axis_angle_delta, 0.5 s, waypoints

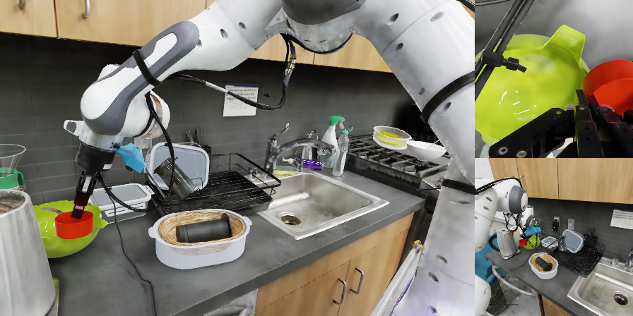R 691 279 257, 12 29 -95, -86 50 5, 5. Camera 29 532 615, 60 -74 -30, -76 -65 8

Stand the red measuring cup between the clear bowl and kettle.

position: -12.3 -3.3 -5.5; rotation: -0.11 -0.16 0.98 18.2; gripper: 0.0
